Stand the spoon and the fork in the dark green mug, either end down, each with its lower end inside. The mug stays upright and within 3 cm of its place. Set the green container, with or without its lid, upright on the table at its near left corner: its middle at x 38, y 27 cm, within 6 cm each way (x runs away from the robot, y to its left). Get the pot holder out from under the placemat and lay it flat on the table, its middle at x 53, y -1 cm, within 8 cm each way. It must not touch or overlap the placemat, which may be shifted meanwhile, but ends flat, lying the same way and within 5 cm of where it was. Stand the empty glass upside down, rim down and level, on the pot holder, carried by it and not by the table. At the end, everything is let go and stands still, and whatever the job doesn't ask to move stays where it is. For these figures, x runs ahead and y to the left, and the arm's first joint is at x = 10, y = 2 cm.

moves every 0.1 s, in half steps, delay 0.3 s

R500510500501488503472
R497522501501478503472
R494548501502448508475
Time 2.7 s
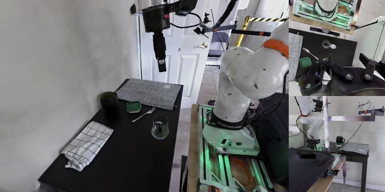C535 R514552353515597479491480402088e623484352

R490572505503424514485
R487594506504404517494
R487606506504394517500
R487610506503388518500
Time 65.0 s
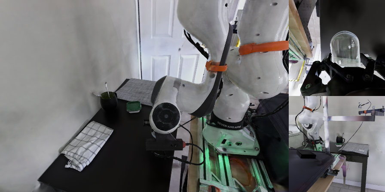C535 R514630371503576565400500505088e561475352

hold
hold
hold
R500500500501500498460
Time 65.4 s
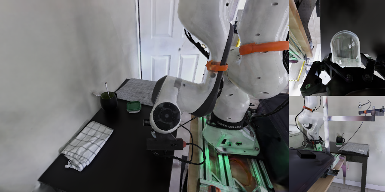C535 R515630371503576565400500505088e562475352

R500502500501500498460
R500500500501500498460
R500502500501500498460
R500488500501500498460
R500476500501500498460
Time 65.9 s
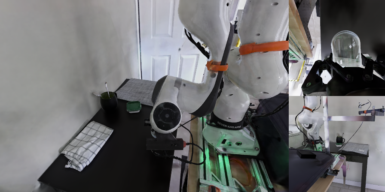C535 R515630371503576565400500504082e562475352

R486456491489502498490
R472438485479504499490
R442438468456508498490
R415446451435510499490
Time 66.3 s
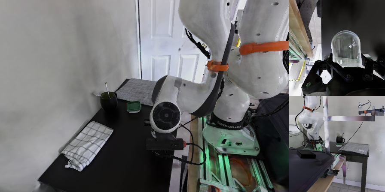C535 R515629370505577564400501506082e565474353

R393460441416514498490
R382470437408516499490
R376482433407518498490
R377490429407516498490
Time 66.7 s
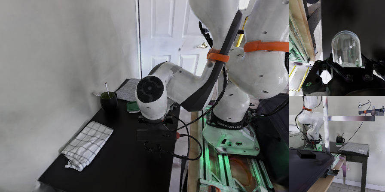C535 R509623364510589544401506511082e573473355

R382512420412514504490
R407522438438510504490
R411536439441510507490
R432534454459508505490
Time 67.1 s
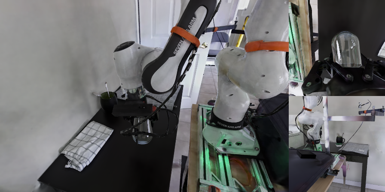C535 R493618354512599494402513517081e572473359

R430544446454510513490
R444540455462508511490
R435548442452512517490
R445540453461510513490
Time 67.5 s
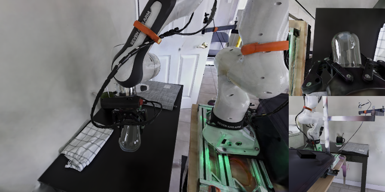C535 R482620345505593464403512519081e561475358

R430550439448514522490
R415558425435516527490
R413566424434516529490
R419576437441516526490
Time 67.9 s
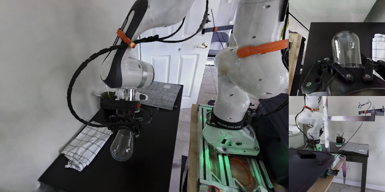C535 R475625337493583445403507523081e550479358

R439578461460510515490
R457570475474506507490
R472552485485502502490
R481534485491500499490
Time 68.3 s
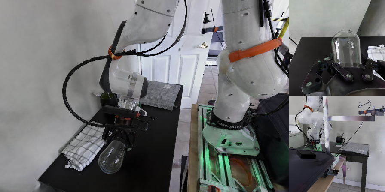C535 R465633327474558423405499531081e534488360

R486518489494500498490
R490510489494500498490
R494506491494500498490
R497508493495500497490
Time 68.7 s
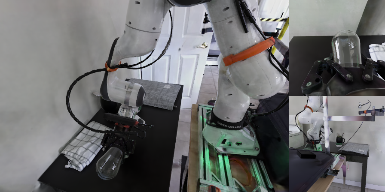C535 R463639326473555421405498531081e526494361

R497508493493502496490
R498508492493502496490
R499508494495502497490
R499508497
R498506499
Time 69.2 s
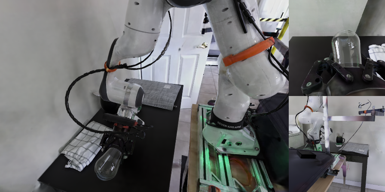C535 R462639325473554420405498531081e525495361

hold
hold
hold
hold
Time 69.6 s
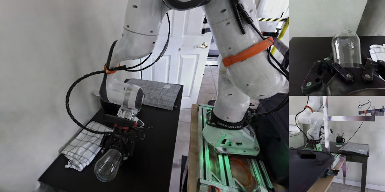C535 R462640324473553420405499532081e524496361

R502502501501500498514
R502502501501500498506
R502502501501500498506
hold
R504492505
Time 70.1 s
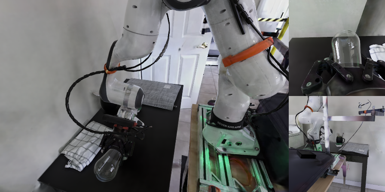C535 R461640324473553420405500532084e524496361

R505484510
R509458523
R514430537
R522392554
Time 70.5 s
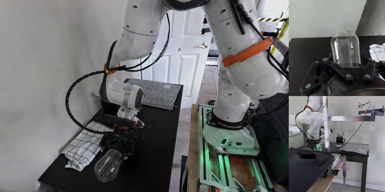C535 R461640324473553420405500532088e525496362

R531362567502498501500
R539362596512494500500
R541372618522490500500
R540406649535484496500
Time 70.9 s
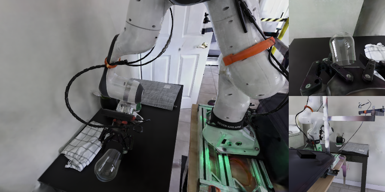C535 R461632331473554420405501532088e531491363

R535438669548482495500
R529466682556480493500
R518482687561478494500
R513494688558476494500
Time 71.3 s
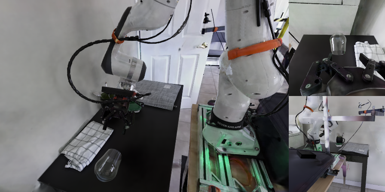C535 R464619349479563425403498526088e543483366

R511502692555474495500
R516520691545474496500
R518538692537472498500
R522556692531470496500
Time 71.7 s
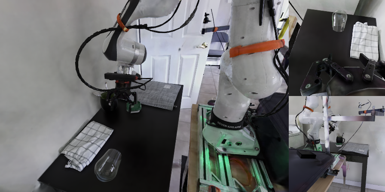C535 R468616382490585448401496512088e548480369

R525570696528466497500
R524574690525466497500
R521572684525464497500
R513558648520470498500e433558538
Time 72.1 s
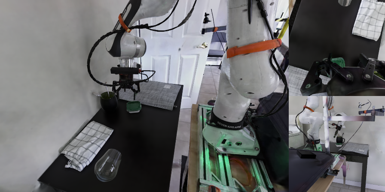C535 R472619406496592460400497502088e546483373

R504544614515474498500e445548527
R495526568512480500500
R490512534507484500500
R490502515504486500500
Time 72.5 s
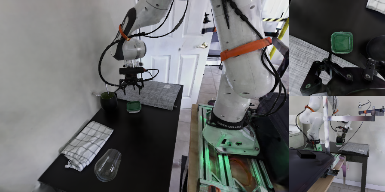C535 R477629431502595470400499491088e537490381

R494498510504488500500
R496496507504490500500
R498496506504490500500
R500498504503492499500
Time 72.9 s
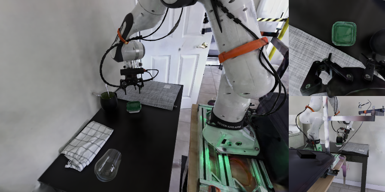C535 R476631437504596472401500487088e533493382

hold
hold
hold
hold
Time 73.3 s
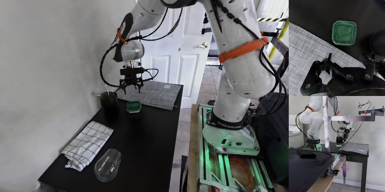C535 R476631437505596474401500484088e533493382

hold
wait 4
R498512499500500500472
R499524497500500500472
R499548497499500502475
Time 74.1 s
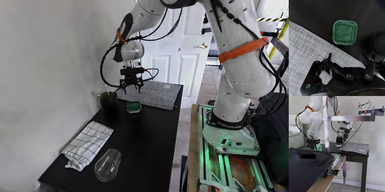C535 R476631438505596474402501483088e532494382

R498568496501500503485
R493566496501502503494
R493556496
R492532497
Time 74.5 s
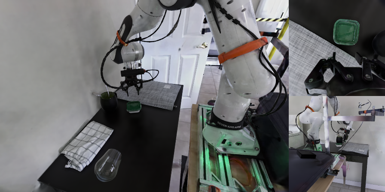C535 R477635438506597475402502482060e531496382

R488514500497502505500
R488502500497502508500
R488498500497502508500
R489498498496504507500
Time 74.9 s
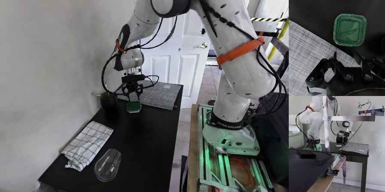C535 R477643437508597476402503481060e527499383

R492498497497504505500
R494498498497502505500
R497498498
R497498498
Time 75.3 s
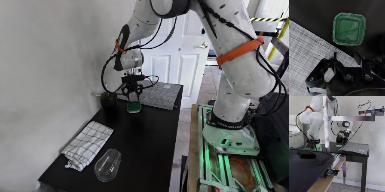C535 R476642438507597475402502482060e527499384

R498498496
R499496497
R499496497
hold
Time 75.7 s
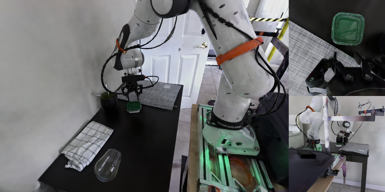C535 R476643438505596474402500482060e528499385

R501496498
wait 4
R504500498
R504500498
R504500498
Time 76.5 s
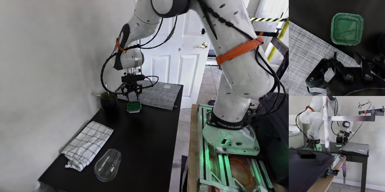C535 R475642438504596474402500482060e528499385

R504500498
R504500498
R504500498
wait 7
R502502494
R503502488
R505504470
R506504457
R508504432
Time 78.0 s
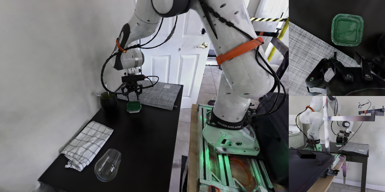C535 R476642437505596474402500482060e528499384

R511504412
R515504386
R519502370502506501500
R522498360502506501500
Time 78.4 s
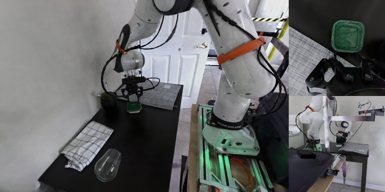C535 R477643429506596474402501480060e529496381

R525496357502506501500
R526492358501506503500
R527490361501506503500
R526490365501506503500
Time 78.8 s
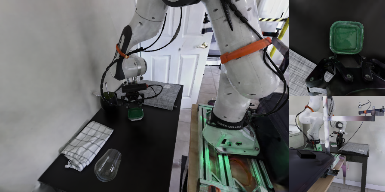C535 R480645409506596474402501480060e532492374

R526488365502506501500
R524488366502506501500
R522490365501506503500
R519490365501506503500
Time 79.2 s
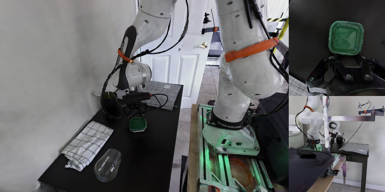C535 R484645390506596474402501480060e536487367

R521490366501508503500
R520490368502508501500
R518492367502506501500
R516492370501506503500
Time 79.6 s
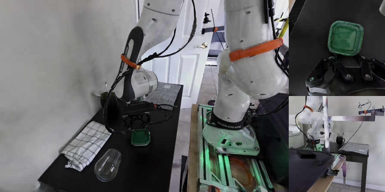C535 R488645368506596474402501480060e540484361

R514492374501506503500
R511492393501506503500
R507494410502506501500
R500494436499508502500
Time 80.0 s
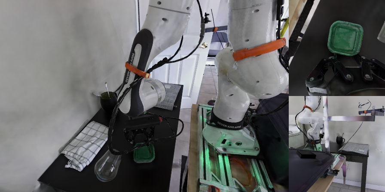C535 R492645347506596474402501480060e543482354

R496494457499508502500
R491494477499508502500
R489494488499506502500
R488494492499506502500
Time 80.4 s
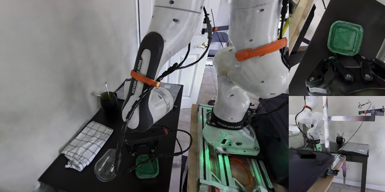C535 R495644333506597475402501480060e545482349

R489494491499506502500
R489494491499506502500
R489494491499506502500
R491496492
R492496495
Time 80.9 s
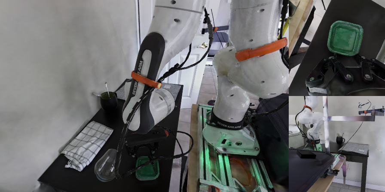C535 R495644333506597475402500480060e545482349

R493498496
R494500498
R496502500
R496502500
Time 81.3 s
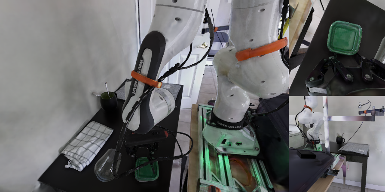C535 R494644332504597475402500482060e545481349

hold
hold
hold
hold
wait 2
